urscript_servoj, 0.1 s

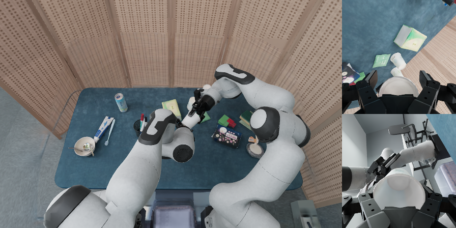R joints -35 45 41 -98 32 66 -74, 422 -78 273, -79 61 0, -15 -20 -97, 67. L joints 14 -28 -52 -157 56 174 86, 395 -39 247, 71 -3 -70, 52 69 50, 72. Camera -98 -4 1145, 53 3 -85, 4 -100 -1
servoj([-0.6176, 0.7837, 0.7157, -1.7157, 0.5661, 1.1573, -1.2885]) # right
rq_move(54) # right
servoj([0.2414, -0.4943, -0.9060, -2.7464, 0.9850, 3.0333, 1.4973]) # left
rq_move(38) # left

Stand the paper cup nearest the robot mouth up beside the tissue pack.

servoj([0.0764, -0.5357, -0.7772, -2.8027, 0.9175, 2.9915, 1.5600]) # left
